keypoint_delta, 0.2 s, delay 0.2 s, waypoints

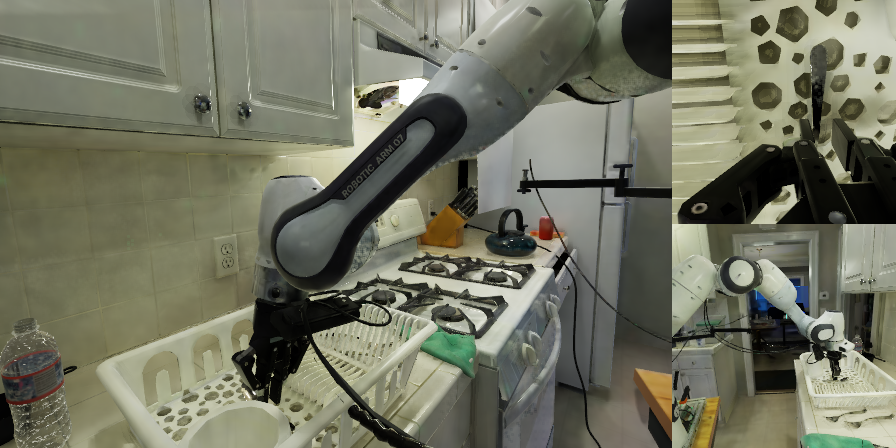R -115 344 466, -15 99 -5, -67 -14 -73, 21. Camera 385, 0 15 99, 100 3 0

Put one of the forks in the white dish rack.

R546432560486498472495492478
